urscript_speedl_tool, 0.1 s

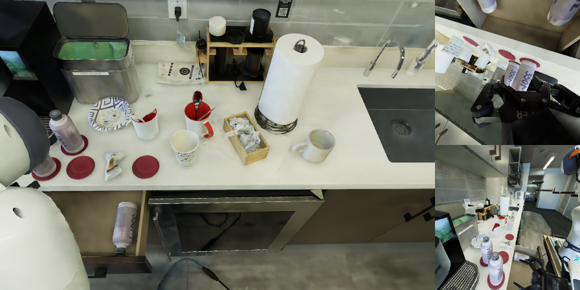R -498 758 365, 29 40 87, -91 40 12, 78. Camera 1047, 4 82 56, 100 -5 0

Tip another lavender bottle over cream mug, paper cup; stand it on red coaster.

speedl(in_tool([0.103, -0.055, -0.044, -0.12, 0.74, -0.79]), a=5)
rq_move(31)
